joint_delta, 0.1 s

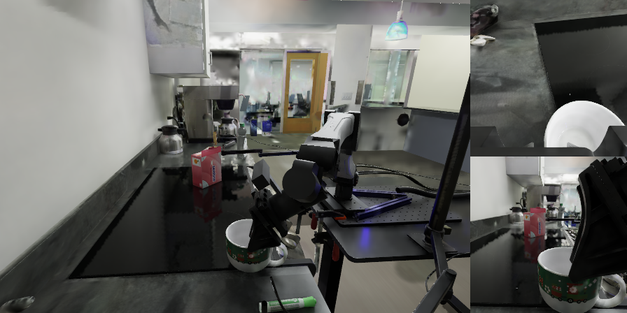R joints 52 138 127 -48 47 49, 423 369 103, 79 -19 -59, -21 -98 3, 42. Camera 500 814 441, -7 -95 -29, -100 8 0

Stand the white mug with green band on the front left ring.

R491519497534503507499
